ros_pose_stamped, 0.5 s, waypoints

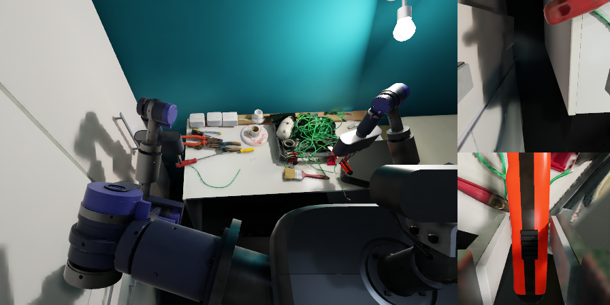R 430 -248 117, 0 0 -100, 36 -93 0, 25. L 425 460 117, 2 -1 -100, -1 -100 1, 90. Camera -99 214 943, 56 0 -83, 0 -100 0
right_pose: {position: {x: 0.4297, y: -0.2483, z: 0.1168}, orientation: {x: 0.984, y: 0.181, z: 0.000, w: 0.000}}
right_gripper: {position: 0.0251}
left_pose: {position: {x: 0.4250, y: 0.4596, z: 0.1166}, orientation: {x: 1.000, y: -0.007, z: 0.011, w: 0.007}}
left_gripper: {position: 0.0900}

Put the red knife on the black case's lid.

right_pose: {position: {x: 0.4457, y: -0.3895, z: 0.1152}, orientation: {x: 0.983, y: 0.183, z: -0.001, w: 0.002}}
right_gripper: {position: 0.0000}
left_pose: {position: {x: 0.4247, y: 0.4597, z: 0.1165}, orientation: {x: 1.000, y: -0.008, z: 0.011, w: 0.007}}
